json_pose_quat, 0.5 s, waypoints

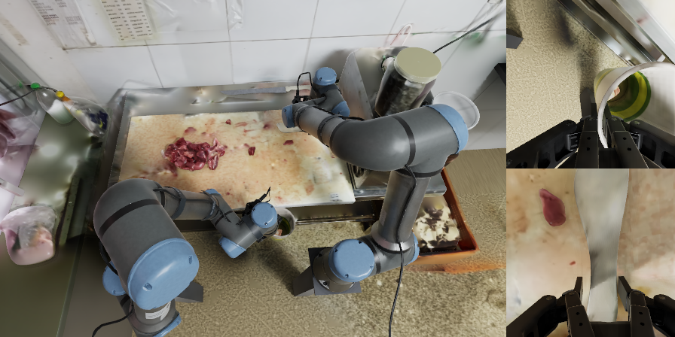R 589 -329 38, 0 -1 -100, 99 -15 0, 45. L 161 -114 -42, 9 -10 -99, 64 -75 13, 8. Camera -125 -44 1058, 46 -2 -89, -5 -100 -1
{"right": {"position": [0.589, -0.329, 0.038], "rotation": [0.002, 0.759, 0.651, -0.003], "gripper": 0.045}, "left": {"position": [0.161, -0.114, -0.042], "rotation": [0.062, 0.936, 0.345, 0.024], "gripper": 0.008}}

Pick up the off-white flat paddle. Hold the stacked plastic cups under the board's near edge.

{"right": {"position": [0.589, -0.331, 0.014], "rotation": [0.002, 0.762, 0.648, -0.003], "gripper": 0.059}, "left": {"rotation": [0.062, 0.936, 0.347, 0.023], "gripper": 0.000}}
